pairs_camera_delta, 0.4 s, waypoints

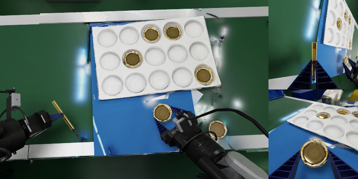R 101 83 834, -57 -54 62, 78 -59 20, 65. L -241 83 783, 48 -27 83, 72 -41 -55, 10. Camera 879, 1 -30 -95

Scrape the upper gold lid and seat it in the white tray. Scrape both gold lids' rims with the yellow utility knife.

R: position x=-59 y=-17 z=-1 rotation rx=+0.4 ry=-0.8 rz=-2.6 grip=-41 | L: position x=+59 y=-27 z=-14 rotation rx=+23.4 ry=+7.6 rz=+16.1 grip=-10
